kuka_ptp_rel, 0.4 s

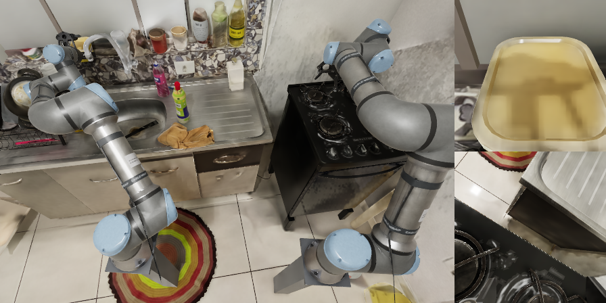R joints -90 -119 -71 -77 111 -134, 707 -390 398, 5 35 -93, 70 65 29, 88. L joints -50 -148 -51 -21 68 17, 907 813 350, 79 17 -60, 21 -98 0, 88. Camera -193 4 1159, 56 2 -83, 6 -100 1

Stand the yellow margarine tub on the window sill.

L: PTP_REL {A1 1.21, A2 6.40, A3 -8.44, A4 1.71, A5 -0.93, A6 0.82}
